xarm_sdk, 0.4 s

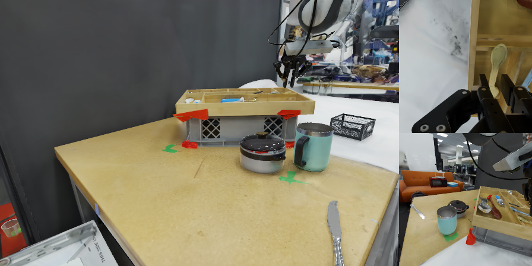R 607 -313 187, 18 -27 -95, 81 59 -2, 23. Camera 323 564 304, 61 -72 -34, -77 -64 -4
arm.set_servo_cartesian([606.7, -313.2, 187.4, -179.0, 18.6, 126.5])
arm.set_gripper_position(217)

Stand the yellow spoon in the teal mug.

arm.set_servo_cartesian([623.9, -325.0, 154.4, -179.9, 19.8, 126.7])
arm.set_gripper_position(218)
